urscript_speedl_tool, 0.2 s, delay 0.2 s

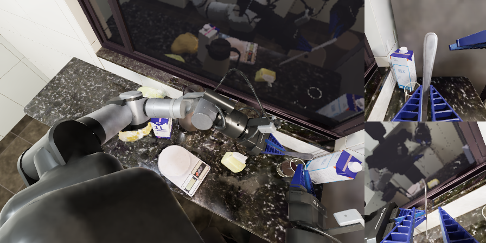R 343 502 75, 36 11 93, 73 58 -36, 36. L 321 550 141, 88 17 -43, -44 0 -90, 13. Camera 837, 0 91 41, 100 0 0

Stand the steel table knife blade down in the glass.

speedl(in_tool([0.002, -0.001, 0.096, -0.01, 0.02, 0.00]), a=5) # right
rq_move(195) # right
speedl(in_tool([0.000, 0.000, 0.000, 0.00, 0.00, 0.00]), a=5) # left
rq_move(255) # left
